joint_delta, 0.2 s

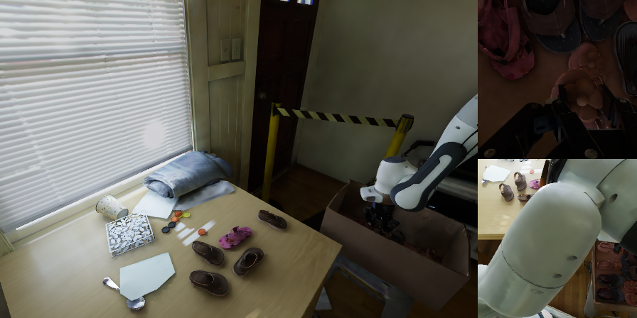R joints -33 49 8 -121 -38 161 -79, 456 -176 -5, -13 -5 -99, -99 0 13, 38. Camera 176 702 754, 73 -45 -52, -51 -86 3

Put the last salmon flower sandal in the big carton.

R511527491538489517499462
